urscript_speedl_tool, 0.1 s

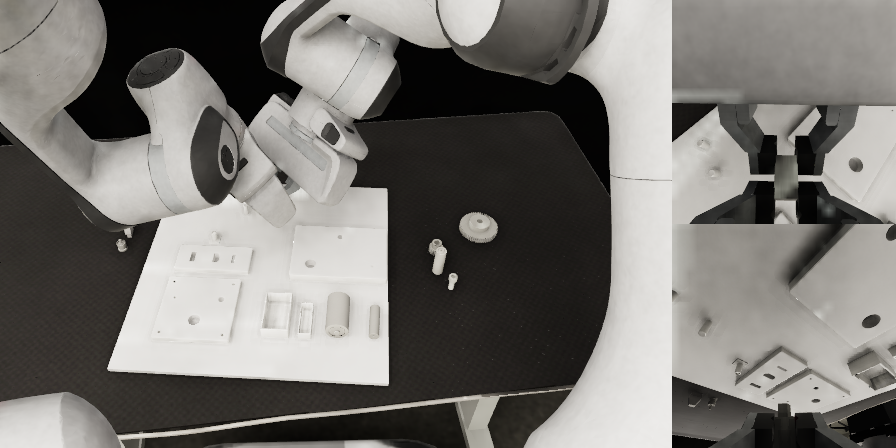R -90 611 650, -54 73 -42, 63 1 -78, 11. L -111 608 634, 30 92 24, 62 0 -78, 11. Camera 726, 0 73 69, 100 0 0

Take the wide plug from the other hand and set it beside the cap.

speedl(in_tool([-0.001, 0.003, 0.001, 0.00, 0.00, 0.00]), a=5) # right
rq_move(255) # right
speedl(in_tool([0.000, 0.000, 0.000, -0.03, 0.04, -0.01]), a=5) # left
rq_move(255) # left
